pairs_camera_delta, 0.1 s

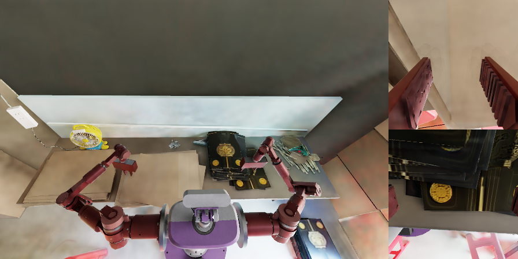R 404 301 1143, -6 62 78, 100 -2 9, 92. L -507 339 1167, -6 75 66, 98 17 -10, 39. Camera 1224, 3 -63 -78

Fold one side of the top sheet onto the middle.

L: position x=-1 y=+1 z=+2 rotation rx=+0.1 ry=-0.1 rz=+0.1 grip=-1
